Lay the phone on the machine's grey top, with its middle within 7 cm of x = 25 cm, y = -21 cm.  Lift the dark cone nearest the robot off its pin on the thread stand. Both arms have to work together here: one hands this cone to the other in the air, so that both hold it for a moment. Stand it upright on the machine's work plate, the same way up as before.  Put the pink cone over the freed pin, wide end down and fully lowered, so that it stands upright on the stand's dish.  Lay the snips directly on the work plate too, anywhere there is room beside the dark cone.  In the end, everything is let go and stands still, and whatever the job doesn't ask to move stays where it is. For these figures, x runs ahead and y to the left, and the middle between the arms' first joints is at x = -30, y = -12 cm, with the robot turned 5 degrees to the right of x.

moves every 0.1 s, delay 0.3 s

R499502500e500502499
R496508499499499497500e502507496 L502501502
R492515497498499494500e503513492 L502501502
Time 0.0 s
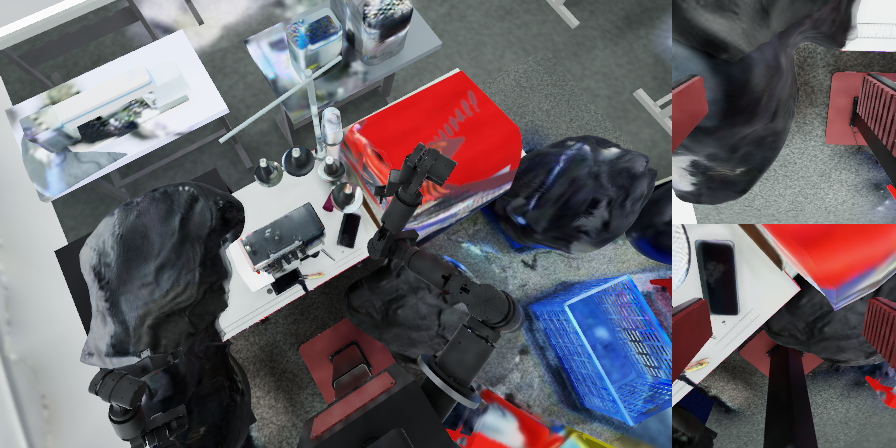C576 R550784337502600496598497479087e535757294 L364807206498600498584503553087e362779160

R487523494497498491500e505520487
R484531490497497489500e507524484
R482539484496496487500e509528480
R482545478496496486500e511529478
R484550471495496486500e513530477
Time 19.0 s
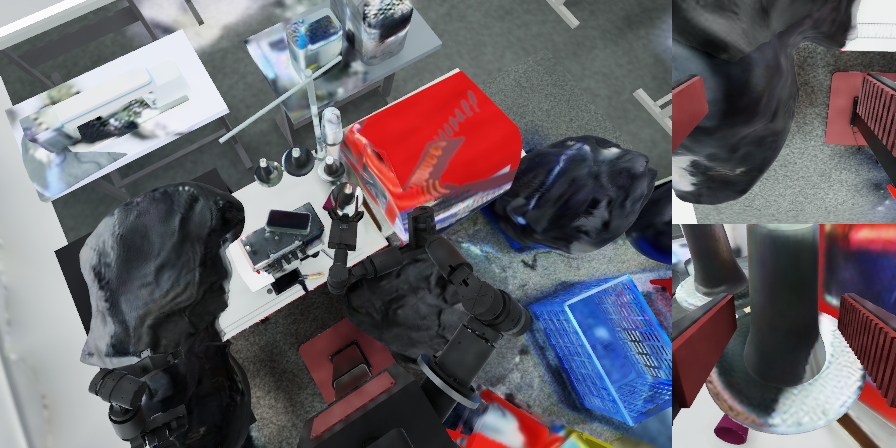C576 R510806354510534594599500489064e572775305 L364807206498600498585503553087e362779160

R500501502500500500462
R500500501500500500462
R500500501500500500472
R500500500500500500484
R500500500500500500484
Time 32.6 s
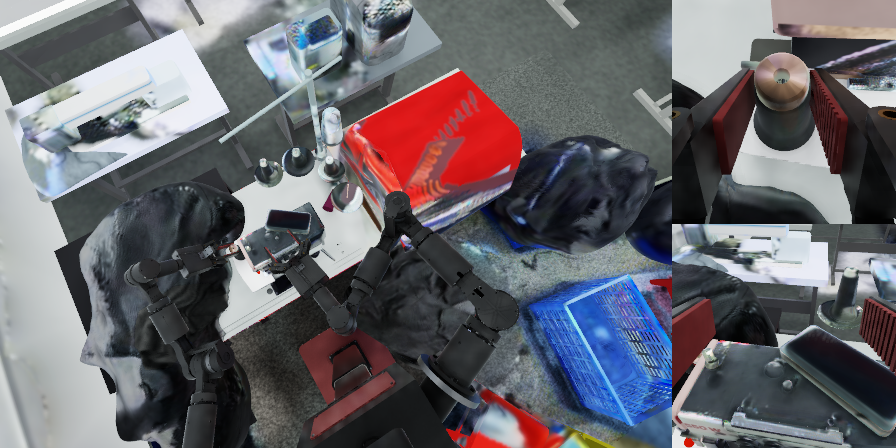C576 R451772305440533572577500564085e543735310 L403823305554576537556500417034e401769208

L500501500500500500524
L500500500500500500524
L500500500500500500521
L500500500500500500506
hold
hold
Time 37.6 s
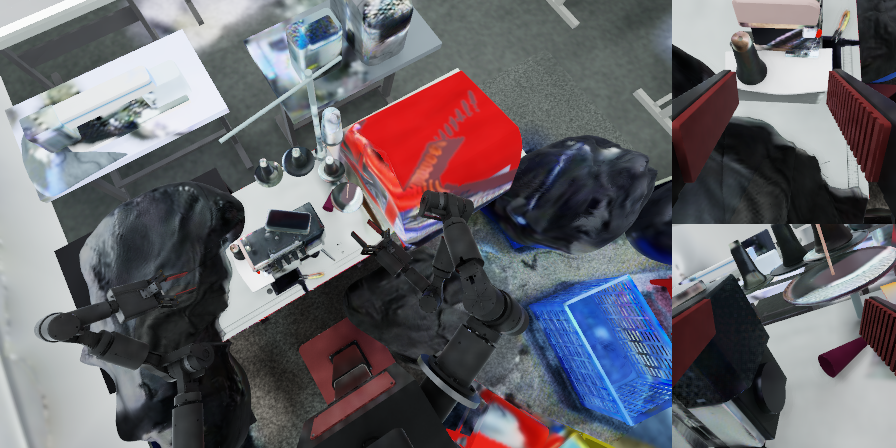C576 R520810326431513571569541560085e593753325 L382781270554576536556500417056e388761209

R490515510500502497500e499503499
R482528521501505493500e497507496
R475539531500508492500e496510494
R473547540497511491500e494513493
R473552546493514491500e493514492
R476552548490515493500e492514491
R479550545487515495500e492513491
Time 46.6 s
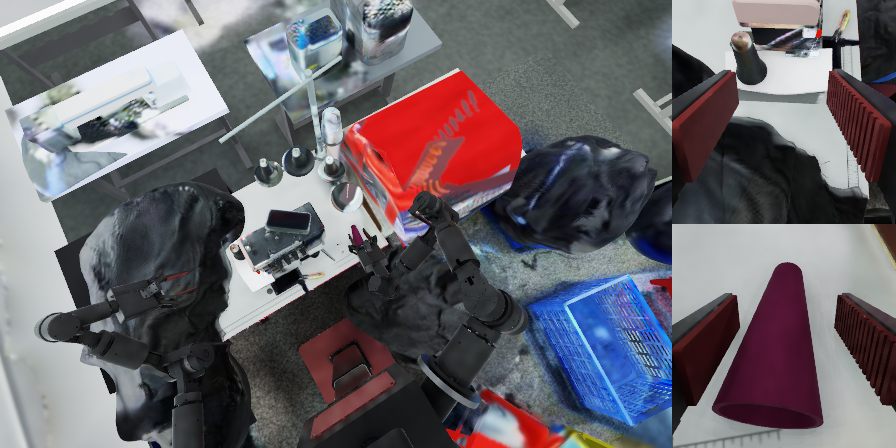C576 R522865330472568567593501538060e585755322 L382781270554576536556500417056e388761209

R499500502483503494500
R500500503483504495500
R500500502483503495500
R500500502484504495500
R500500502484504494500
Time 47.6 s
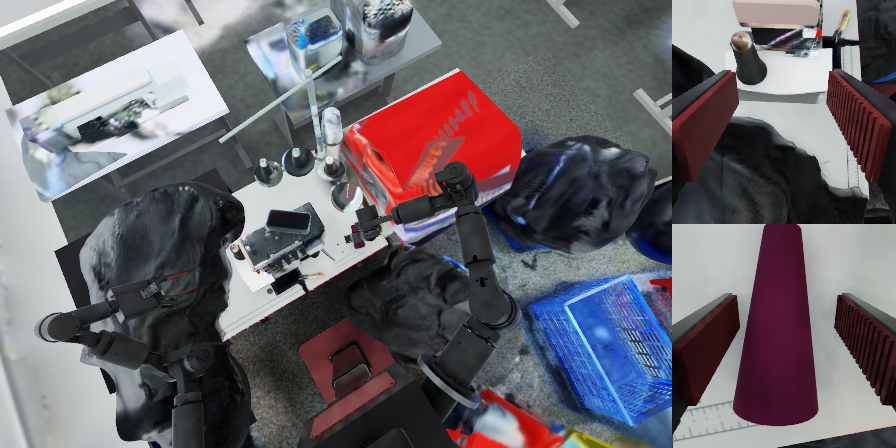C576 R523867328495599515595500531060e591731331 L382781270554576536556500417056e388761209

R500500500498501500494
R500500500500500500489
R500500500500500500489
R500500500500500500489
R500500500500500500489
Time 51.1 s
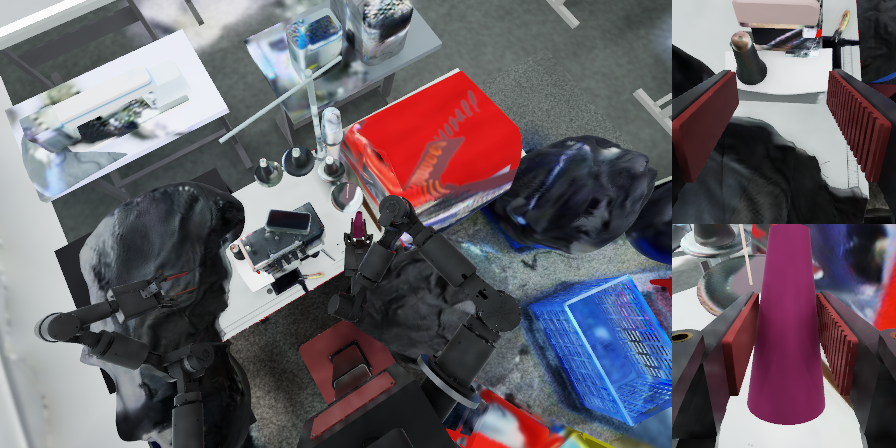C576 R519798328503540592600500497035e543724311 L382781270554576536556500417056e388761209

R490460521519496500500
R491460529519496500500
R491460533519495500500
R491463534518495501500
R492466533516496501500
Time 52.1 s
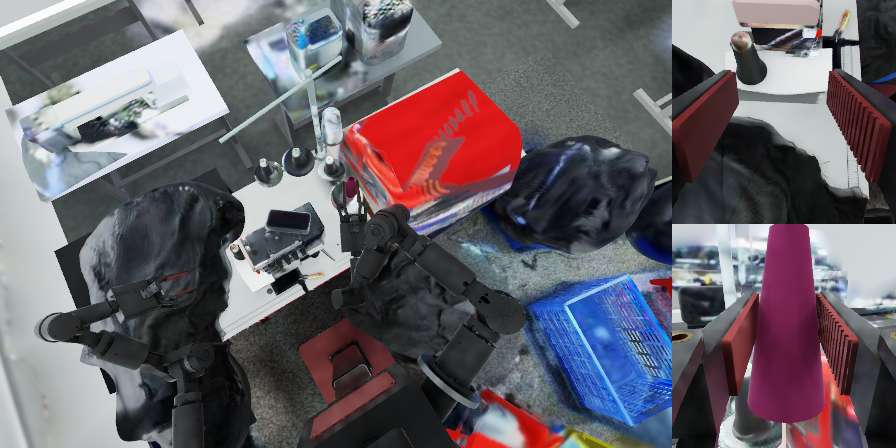C576 R511763353491482598600500510035e537715306 L382781270554576536556500417056e388761209

R500498502
hold
hold
R500502501
R500505501499500500500
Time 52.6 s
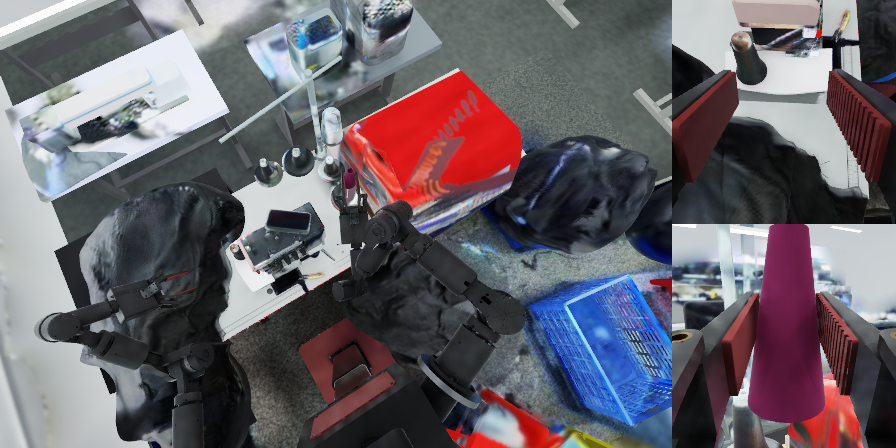C576 R510760356490479597599500510035e538714308 L382781270554576536556500417056e388761209

R500510501497500499500
R499513502496500499500
R500511502497500499500
R500512501
R500514500
R500515500
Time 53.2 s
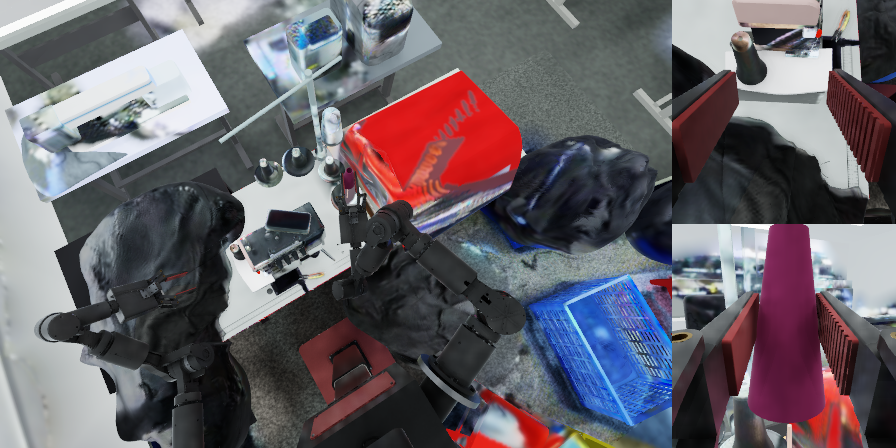C576 R510764357489482598599500511035e539715308 L382781270554576536556500417056e388761209

R500515500
R500515500
R500516500499500500500e503515503
R500512500e504512503
R501512500
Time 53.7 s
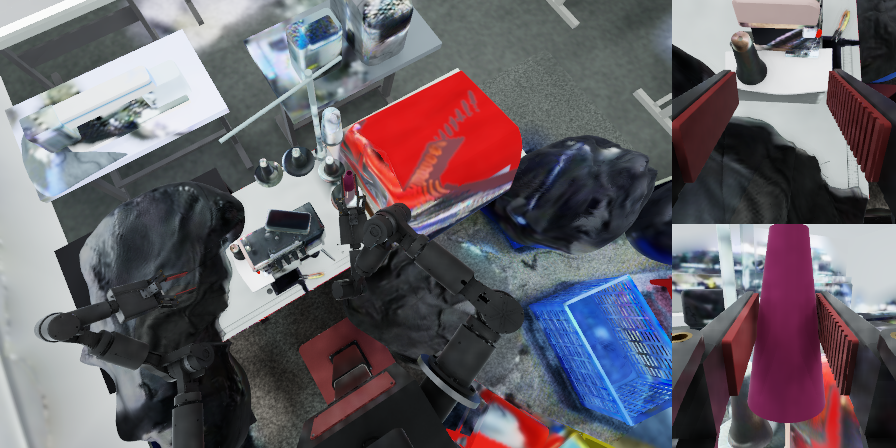C576 R510771358490483598599499510035e539720308 L382781270554576536556500417056e388761209

R500514500
R500515500
R500515499
R500515499
R500516500
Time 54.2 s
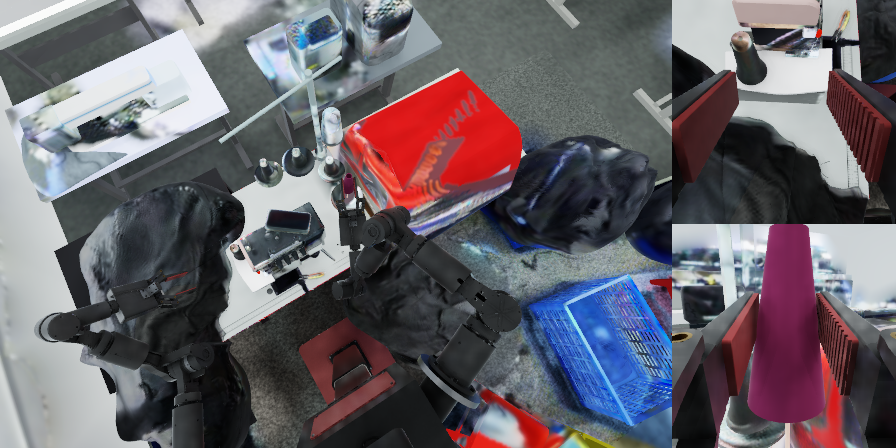C576 R510778358490483598599499510035e539727308 L382781270554576536556500417056e388761209

R500516500e504516501
R500512499e505514501
R501513500
R501514500
R501515500
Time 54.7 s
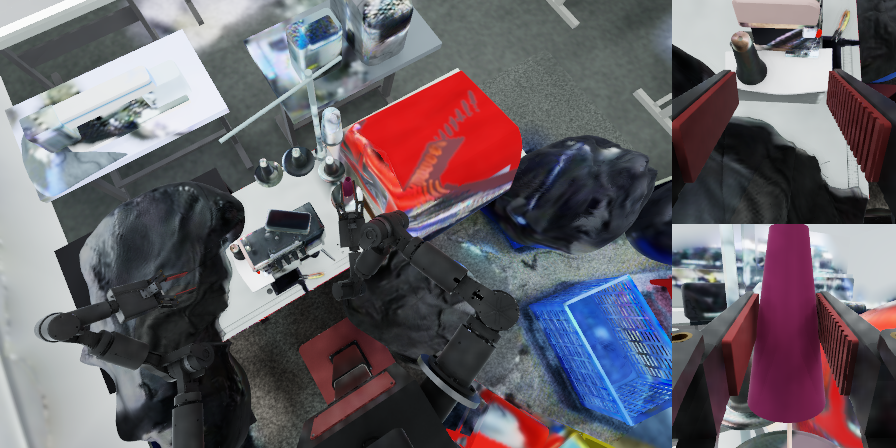C576 R509785358489483598599499511035e540733307 L382781270554576536556500417056e388761209

R500515499
R500516499
R500516499
R500515500
R500511500
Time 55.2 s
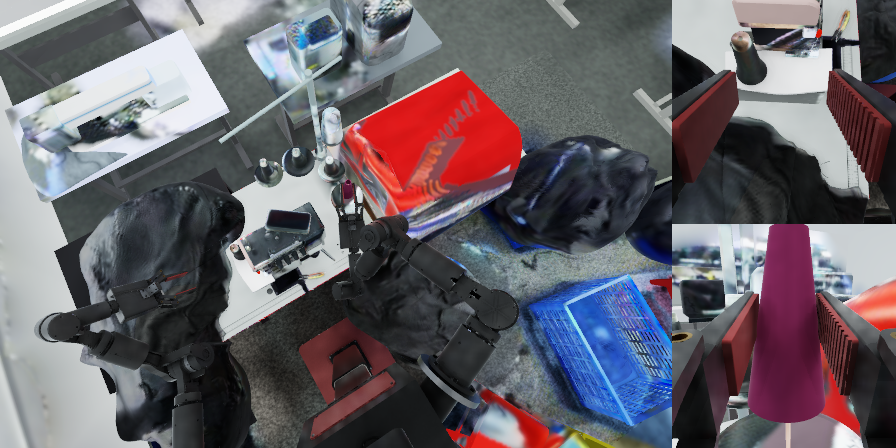C576 R510792358490483598599499510035e540740305 L382781270554576536556500417056e388761209

R500512499e506512500
R500514499e506515499
R501516500
R501511500
R500507500
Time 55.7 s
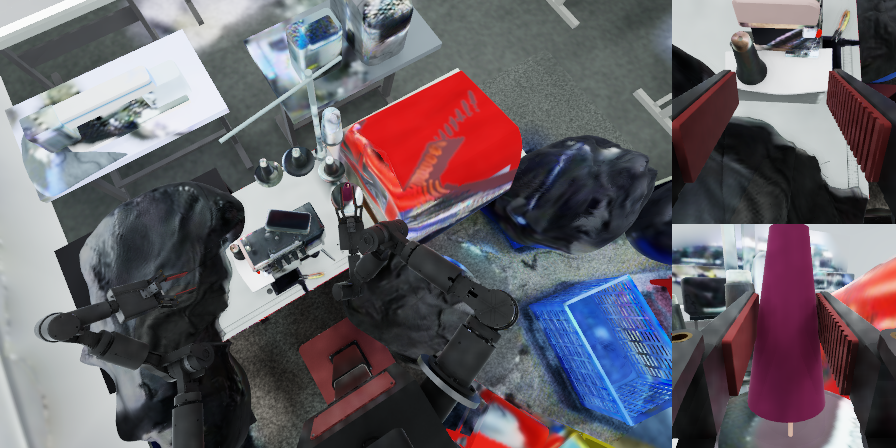C576 R510799358489483598599499511035e541745304 L382781270554576536556500417056e388761209

R500506500
R500506499
R500505499
R500502499500500500528
R500501500500500500528
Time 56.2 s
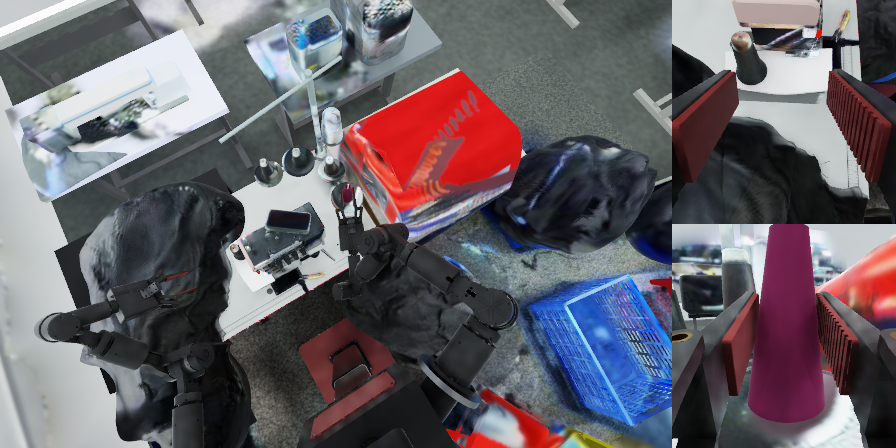C576 R510803358490483598599499510035e542749303 L382781270554576536556500417056e388761209

R500501500500500500522
R500500500500500500505
hold
hold
hold
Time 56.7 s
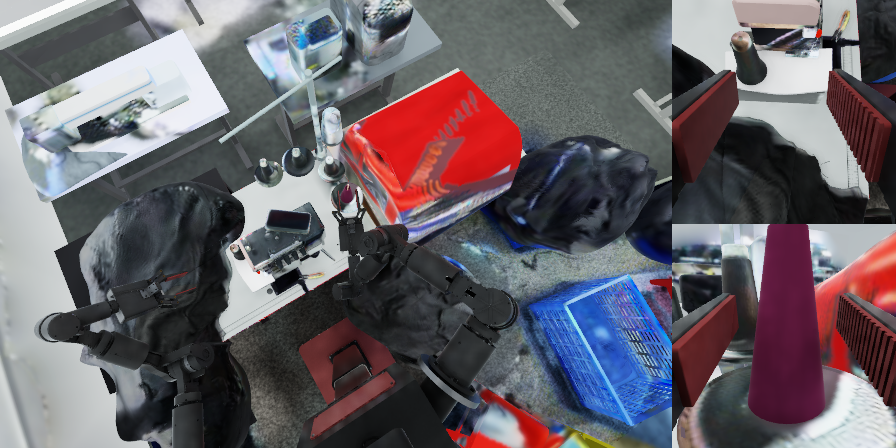C576 R510803358490483598599499510062e542750302 L382781270554576536556500417056e388761209

R501497497
R501494494
R501488486
R501482481499500500500
R502479476495499500500e497481507
R502477474491499500500e498475510
R502476473486500499500
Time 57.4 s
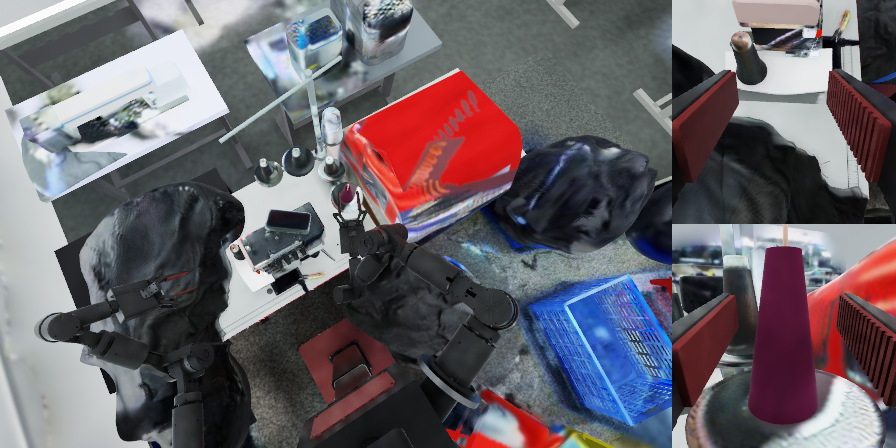C576 R511799353490483598599499510062e541746303 L382781270554576536556500417056e388761209

R502476472483500499500
R502477473483500500500
R502478474484500499500
R501483481488500500500
R500488488492500500500
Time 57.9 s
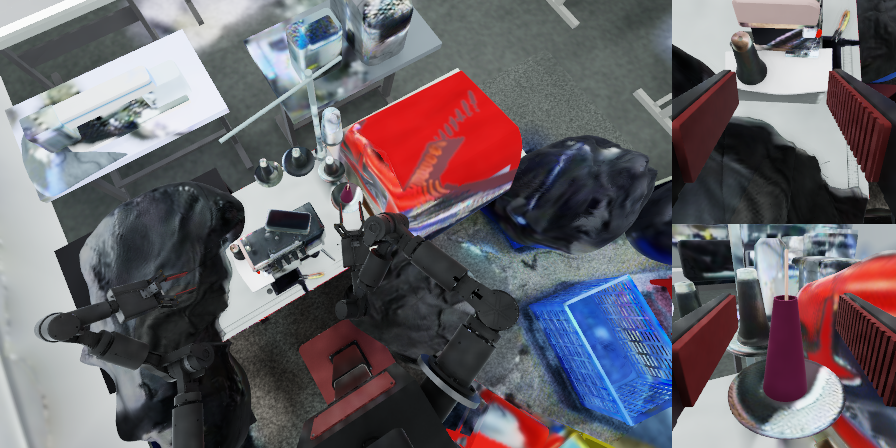C576 R512788339489508599599500511062e541733307 L382781270554576536556500417056e388761209

R501495495497500500500e497486499
R501498499e496491497
hold
hold
hold
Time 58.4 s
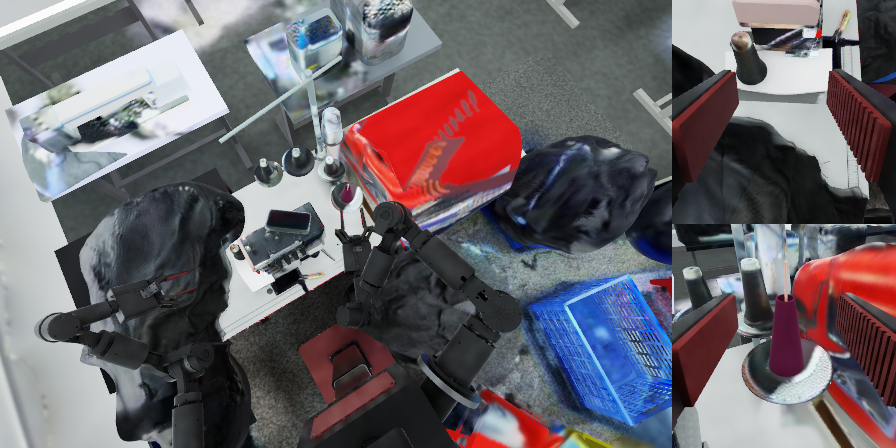C576 R513783333489520597599501511062e541724310 L382781270554576536556500417056e388761209

hold
hold
R499503500499500499500e501500501
R499510500497500497500e502502502
R499520499495499494500e505504504
R498530498492497491500e507506506
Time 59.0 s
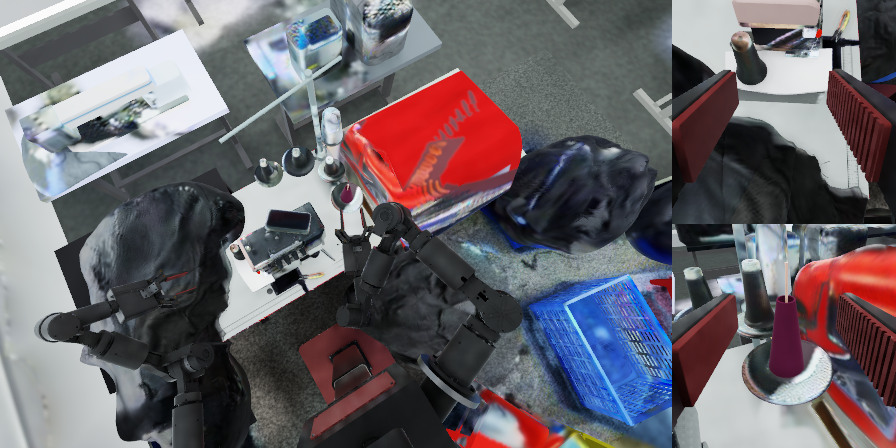C576 R512783333489520597599500511062e541723310 L382781270554576536556500417056e388761209

R498539497489496488500e510508508
R498546495487495487500e513510510
R498553491486493486500e515513510
R498558487484492484500e516514511
R498560483482490484500e519514511
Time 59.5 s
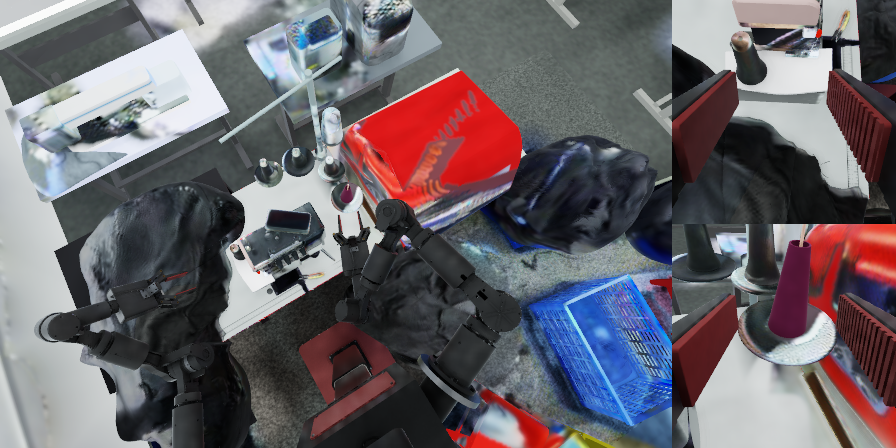C576 R511797332488535593597486518062e544726312 L382781270554576536556500417056e388761209

R497561479481488485500e521515512
R496561475481487486500e523516511
R495559471481485487500e524517511
R493556468481483489500e526516511
R492551466481483492500e527515510
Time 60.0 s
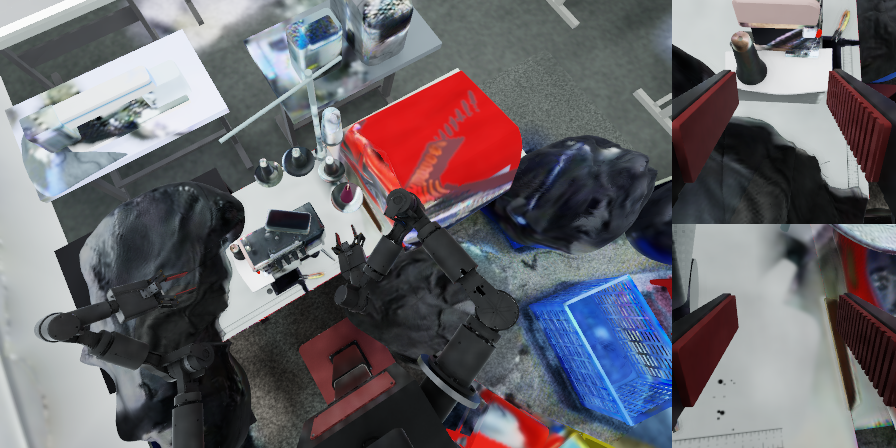C576 R508831321486568572582467547062e555733318 L382781270554576536556500417056e388761209

R491545465482482494500e528514510
R488538466483481497500e529513509
R486532467485481500500e530511508
R484524471487481502500e529510507
R483518474489481504500e529509506
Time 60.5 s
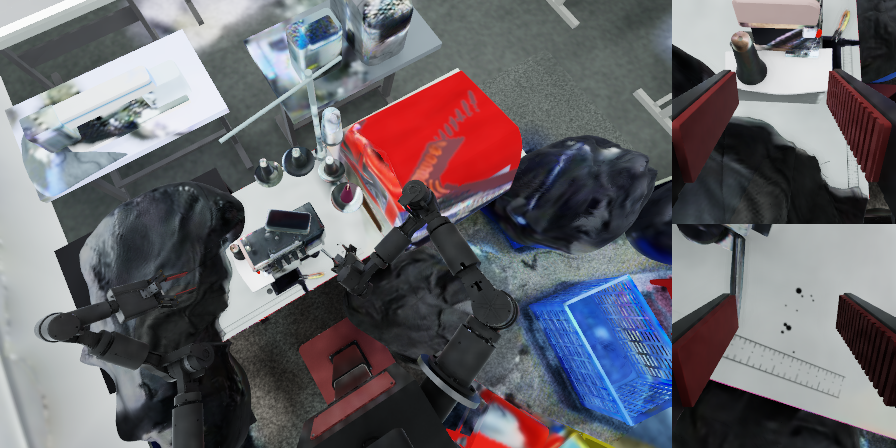C576 R502855303477589540553477582062e568740323 L382781270554576536556500417056e388761209

R482512478490482506500e529508505
R483507482492483507500e528506504
R483501487494485508500e526505503
R483498491496486509500e524504503
R485495494498488509500e522503502
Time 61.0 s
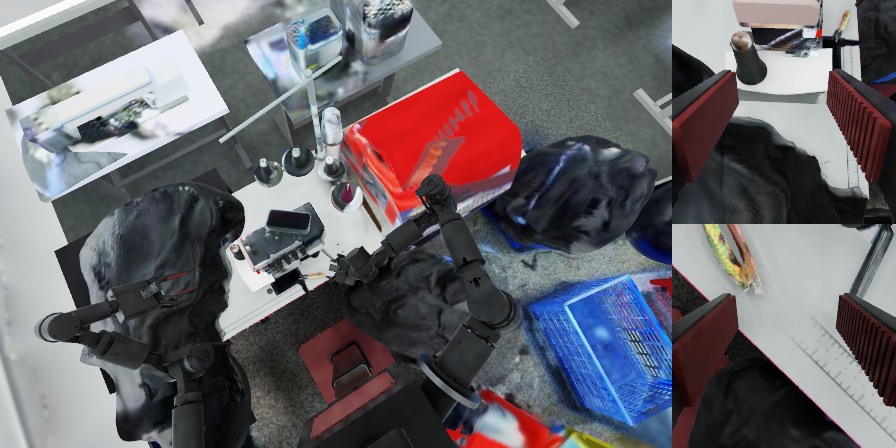C576 R493863290462592514522495597062e581745326 L382781270554576536556500417056e388761209

R487494497499490509500e520502501
R488493499499491509500e518501501
R491493501500492508500e515500501
R493494503501495506500e512500501
R495495502501496504500e508501500
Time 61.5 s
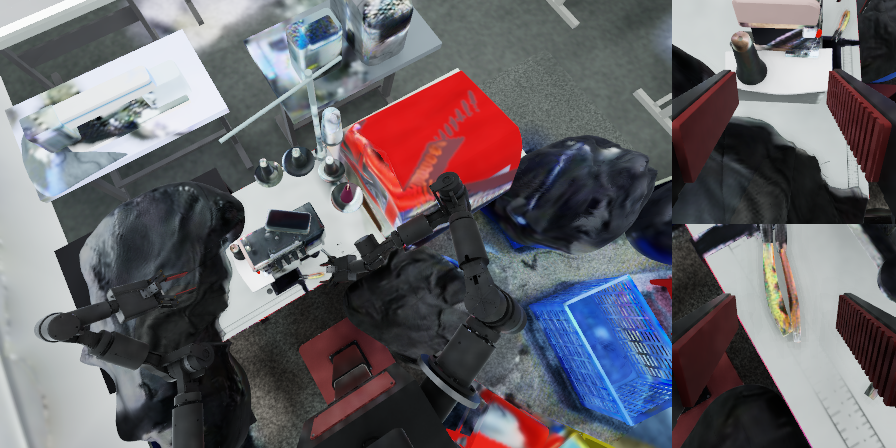C576 R484861285446584498497501600062e592746327 L382781270554576536556500417056e388761209

R497497501500498502500e505500500
Re502500500
hold
hold
hold
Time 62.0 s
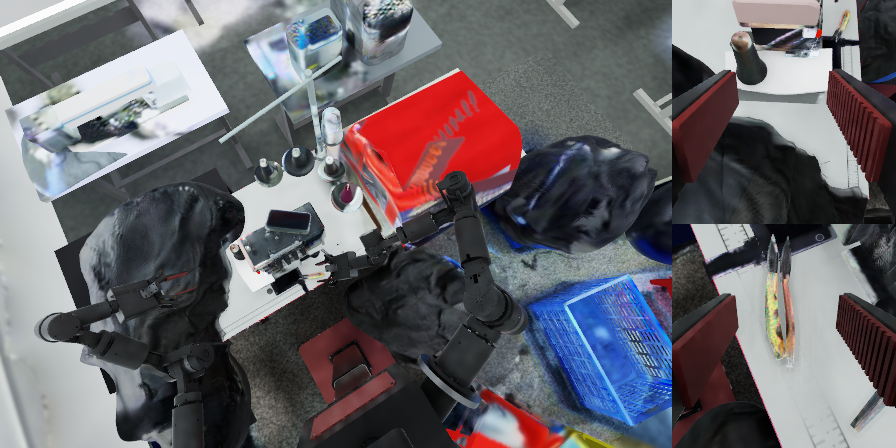C576 R481858286440580494489499599062e596747327 L382781270554576536556500417056e388761209

hold
R500507499e500505498
R499521497e498516494
R500525494e497519492
R501515496e498511495
R500504498
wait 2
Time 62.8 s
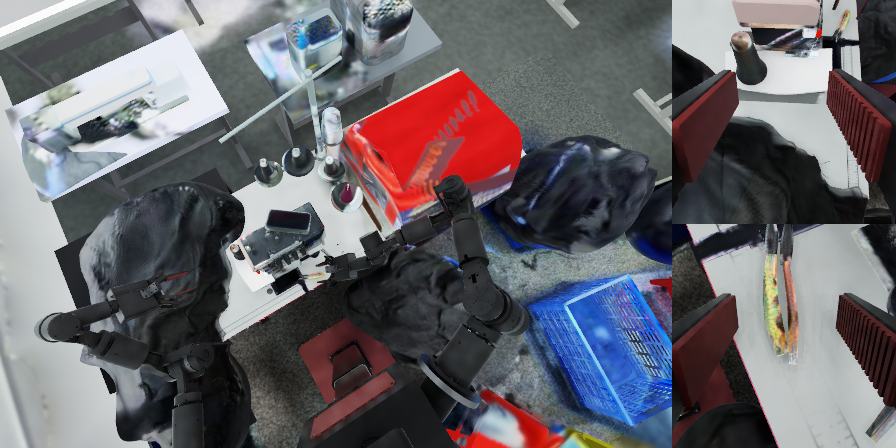C576 R481866285440580494489499599062e596751326 L382781270554576536556500417056e388761209

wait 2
R500501499500500500494
R500501500500500500494
R500501500500500500489
R500501500500500500489
R500501500500500500489
R500502500500500500493
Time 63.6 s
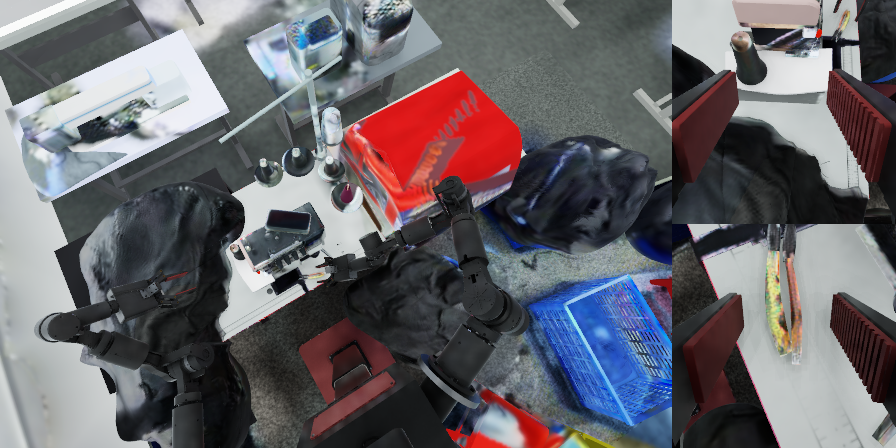C576 R481866285440580494489499599054e596752325 L382781270554576536556500417056e388761209

hold
hold
R500501500
R500501500
R500501500
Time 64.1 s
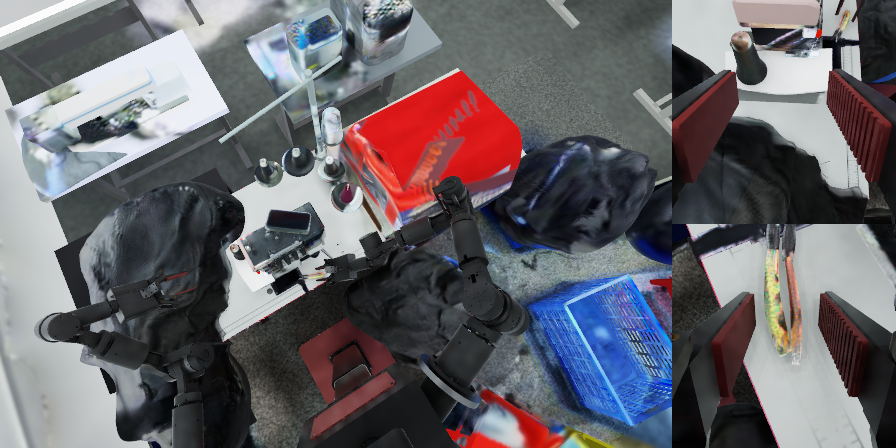C576 R481866285440580494489499599041e596752325 L382781270554576536556500417056e388761209

R500502500
R500500500
hold
hold
R501499500
R502499501
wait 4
R499499500
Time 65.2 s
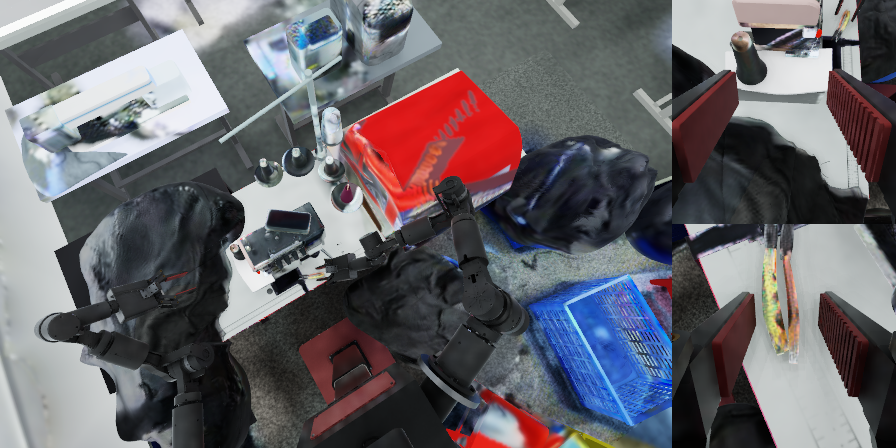C576 R481866285440580494489499599041e596752325 L382781270554576536556500417056e388761209

R499498500
R499499500500500500495
R500500500500500500495
R500500500500500500490
R500500500500500500490
R500500500500500500490
R500500500500500500490
R500500500500500500490
R500500500500500500490
